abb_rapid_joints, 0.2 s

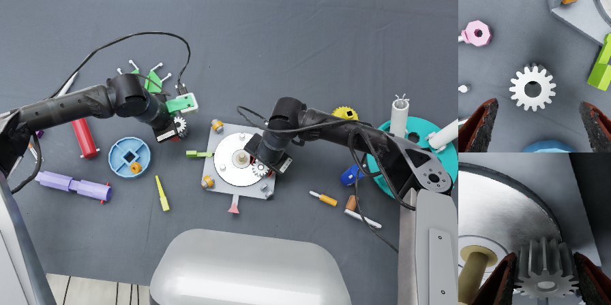R joints 21 167 -93 -6 -81 104, 396 -29 36, -23 12 -97, -51 -86 1, 42. L joints -26 140 -79 14 67 1, 470 194 74, 10 -23 -97, -90 -44 1, 63. Camera 159 23 1027, 26 3 -96, 10 -99 0
T_ROB_R: MoveAbsJ [21.0,166.7,-92.8,-6.2,-81.1,104.4], vmax, fine, tool0;
T_ROB_R: g_MoveTo 41.7;
T_ROB_L: MoveAbsJ [-26.0,140.5,-78.9,14.3,67.2,1.1], vmax, fine, tool0;
T_ROB_L: g_MoveTo 62.9;

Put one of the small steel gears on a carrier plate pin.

T_ROB_R: MoveAbsJ [20.6,166.8,-93.2,-6.6,-81.0,104.1], vmax, fine, tool0;
T_ROB_R: g_MoveTo 27.7;
T_ROB_L: g_MoveTo 63.4;
